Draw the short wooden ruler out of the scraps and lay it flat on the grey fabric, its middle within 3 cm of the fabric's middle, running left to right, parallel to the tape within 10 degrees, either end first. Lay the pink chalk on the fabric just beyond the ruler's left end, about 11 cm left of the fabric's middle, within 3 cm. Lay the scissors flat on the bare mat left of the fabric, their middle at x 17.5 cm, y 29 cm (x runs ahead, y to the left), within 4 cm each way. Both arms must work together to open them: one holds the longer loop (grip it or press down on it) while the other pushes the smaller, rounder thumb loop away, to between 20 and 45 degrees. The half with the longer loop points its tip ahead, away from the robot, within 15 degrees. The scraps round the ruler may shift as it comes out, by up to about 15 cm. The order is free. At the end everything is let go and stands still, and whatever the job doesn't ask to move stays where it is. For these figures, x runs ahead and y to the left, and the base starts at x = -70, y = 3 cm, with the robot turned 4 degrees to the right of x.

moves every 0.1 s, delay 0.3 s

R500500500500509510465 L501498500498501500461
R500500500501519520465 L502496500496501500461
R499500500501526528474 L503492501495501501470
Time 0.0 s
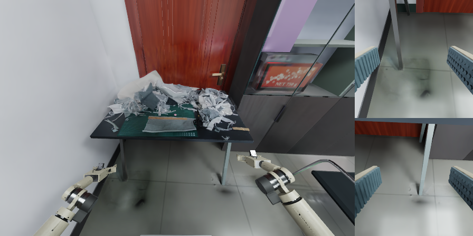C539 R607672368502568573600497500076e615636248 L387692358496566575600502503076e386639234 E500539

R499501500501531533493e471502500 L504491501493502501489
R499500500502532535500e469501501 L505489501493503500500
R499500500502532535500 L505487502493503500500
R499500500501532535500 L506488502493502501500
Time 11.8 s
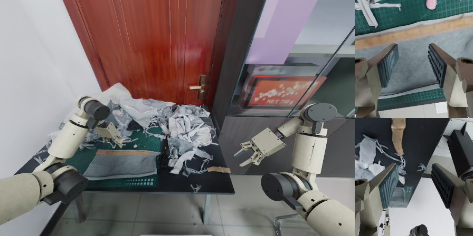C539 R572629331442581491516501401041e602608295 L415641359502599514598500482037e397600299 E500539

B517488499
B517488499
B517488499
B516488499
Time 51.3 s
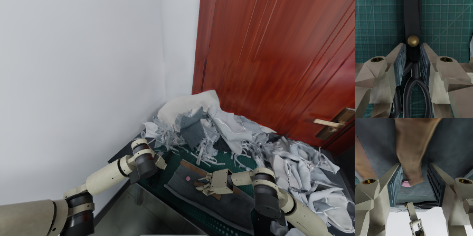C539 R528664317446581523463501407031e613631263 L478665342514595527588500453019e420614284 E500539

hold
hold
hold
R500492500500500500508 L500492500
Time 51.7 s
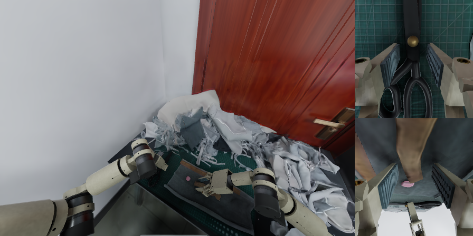C539 R528664317446581523463501407042e613630263 L478665342514595527588500453034e420614284 E500539

R500484500500500500508 L500484500
R500475501500500500520 L500475501
R500469501500500500515 L500469501
R499480501500500501510e491497507 L501481501e499491508
R499494501e494501499 L501495501e496497505
hold
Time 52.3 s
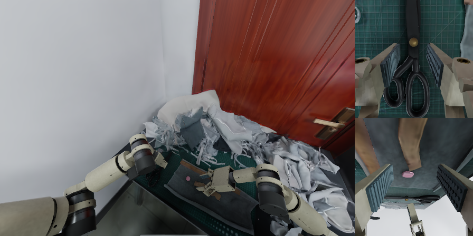C539 R528656317446581522462501407058e611629266 L478657342514595527588500453034e421612286 E500539

hold
hold
hold
hold
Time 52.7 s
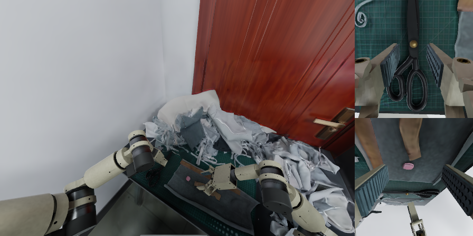C539 R528653317446581522462500408063e609628268 L478654342514595527588500453034e421610288 E500539

L488506494497501500500e489505500
L462516481490503500500e467512502
L444519473486505500500e452515501
L454511479490504499500e460511500
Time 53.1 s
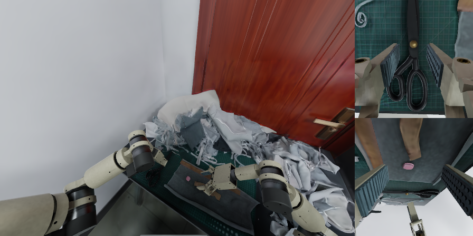C539 R528653317446581522462500407063e609629268 L477655341515595526588500453034e419610288 E500539

L480504491496501500500e482504499
L496501498
hold
hold
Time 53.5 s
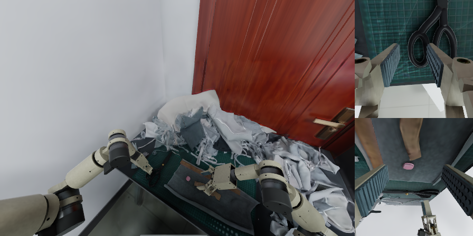C539 R528653317446581522462500407063e609628268 L460660332516598511585491449034e405615288 E500539

hold
R494501501e497500501
R480503504500502502500e491498504
R461506508499504504500e484496507
R447509510499505504500e476493511
R437510510500505505500e471491513
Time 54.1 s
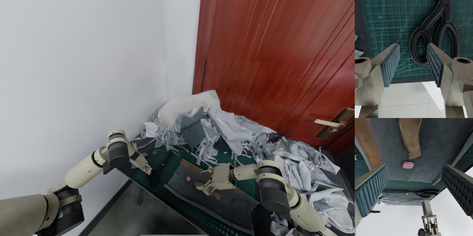C539 R525653318445581523462500407063e608628269 L459660332516598510585492449034e405615288 E500539

R433511509501505506500e468489512
R433510509502504505500e466487511
R436508507504503505500e466486510
R444505505505502505500e470487507
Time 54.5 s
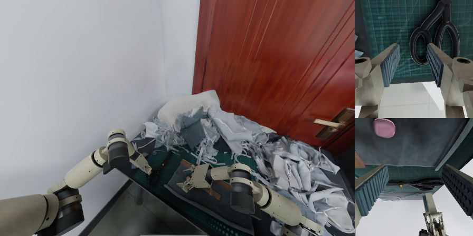C539 R501657322441576527456497410063e598625273 L459660332516598510585492449034e405615288 E500539

R454504503504500504500e475488505
R466502502504500503500e481490504
R480500501503500502500e489494502
R493500500e496498500
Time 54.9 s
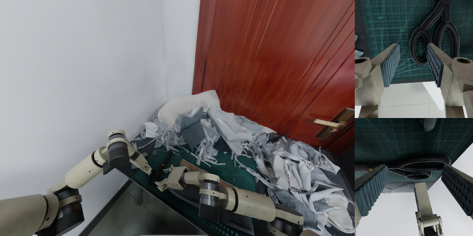C539 R475660325436569533453499412063e585620276 L459660332516598510585492449034e405615288 E500539

hold
hold
hold
hold
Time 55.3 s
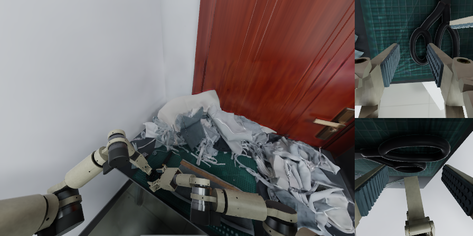C539 R468660325434567535454501411063e580618277 L459660332516598510585492449034e405615288 E500539

L500501501500500500487
R500501500 L500502501500501500487
L500502501500501499491
R500501500499501500500 L500502501
R501501500e503495507 L500503500
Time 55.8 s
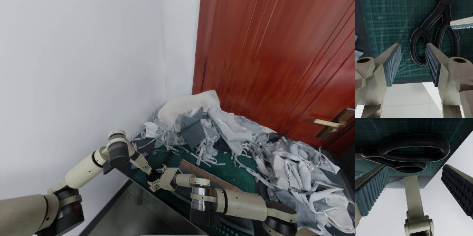C539 R468660325434567535453501412063e581618277 L459661332516598510585492448027e405615288 E500539

R500501500e504495509 L500503500
R501502501 L500503501
R501502501 L500502501e504503496
R500502500 L500502500e505504496
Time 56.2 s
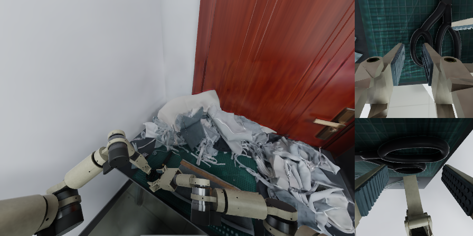C539 R468661325435567535453500412063e581617278 L459661332517598510585491448022e404615288 E500539

L501503499
R500501500 L500503500
Re503494508 L500502500
R500502500e504494509 L500502500
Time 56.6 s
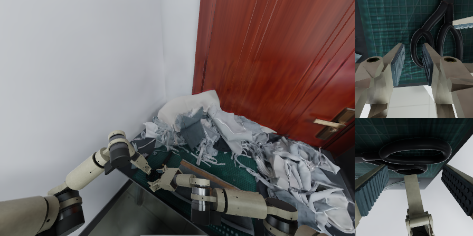C539 R468661325435567535452500412063e581617278 L459662333517598510585491448022e405616287 E500539

R501502500 L500503500
R500502500 L500503500
L500502500
L500502500
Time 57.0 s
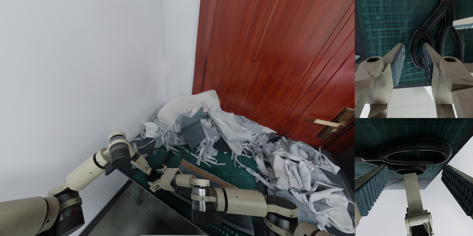C539 R468662325435567535453500412063e582616280 L459663333517598510585491448022e405616287 E500539

R500502499 L500503500
R500502499 L500503500
L500503500
R500502500
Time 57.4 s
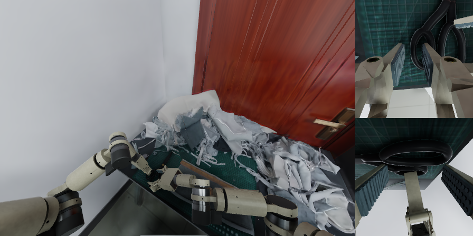C539 R468662325435567535453500412063e582616280 L459664333517598510585491448022e405617286 E500539

R500503500
R500503500e502497504
R500503500e502497504
R501503500
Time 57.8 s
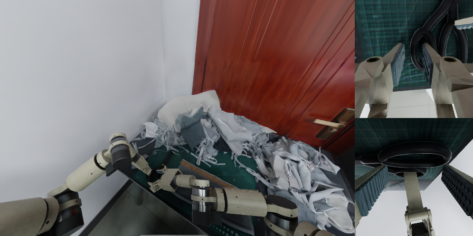C539 R468663325435567535453500412063e582616280 L460665332517598510585491448022e405617286 E500539

R500503500
R500503500
R500500500
hold
